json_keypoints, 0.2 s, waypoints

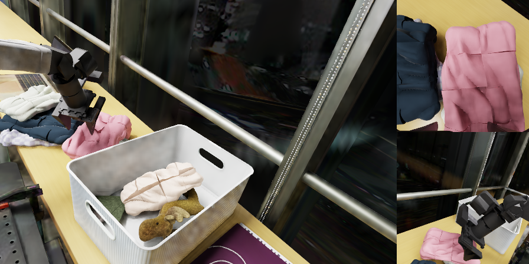R 489 310 100, 37 34 -86, 72 -69 5, 72. Camera 310 -412 551, 59 64 -48, 79 -57 21
{"arm": {"points": [444.1, 269.3, 203.9, 455.6, 341.5, 98.2, 522.5, 277.9, 102.3]}}

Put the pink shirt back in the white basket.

{"arm": {"points": [458.8, 281.5, 151.5, 468.6, 352.1, 44.5, 538.4, 291.4, 51.0]}}
